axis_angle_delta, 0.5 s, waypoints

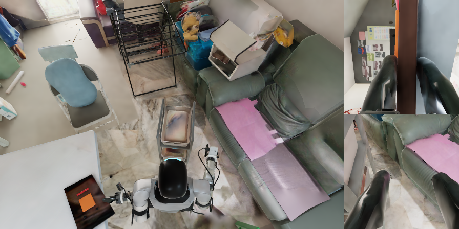R 288 -258 819, 91 -22 -35, -24 -97 0, 44. L -15 387 748, -11 99 -1, -1 -1 -100, 18. Camera -172 5 1941, 53 -1 -84, 0 -100 1

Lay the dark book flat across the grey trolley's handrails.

right position: 0.0 0.0 0.0; rotation: -0.21 -0.25 -0.94 0.1; gripper: 4.5
left position: 0.0 0.1 0.5; rotation: 0.96 0.04 -0.29 1.7; gripper: 0.0
